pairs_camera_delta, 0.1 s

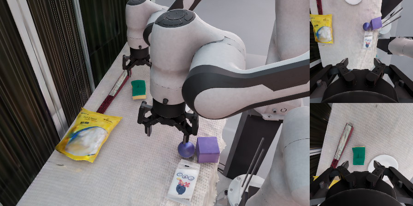R -61 -124 1209, 0 70 71, 99 -10 9, 85. L 31 85 721, -2 71 70, 97 19 -17, 85. Camera 883, 0 -70 -71

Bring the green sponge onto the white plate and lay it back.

R: position x=-5 y=+5 z=+6 rotation rx=+0.1 ry=-0.1 rz=-0.1
